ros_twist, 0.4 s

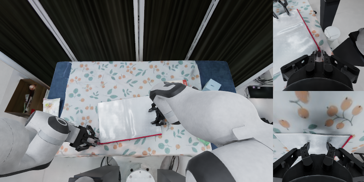R 392 -73 22, -11 50 -86, -97 -23 -1, 59. L 237 229 40, -17 -56 -81, -96 28 0, 19. Camera 194 -20 864, 39 5 -92, 6 -100 -3

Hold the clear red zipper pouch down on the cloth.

right_twist: {linear: {x: 0.001, y: -0.005, z: 0.066}, angular: {x: 0.00, y: 0.00, z: 0.00}}
right_gripper: {position: 0.059}
left_twist: {linear: {x: 0.008, y: 0.028, z: 0.062}, angular: {x: 0.01, y: 0.00, z: -0.01}}
left_gripper: {position: 0.034}
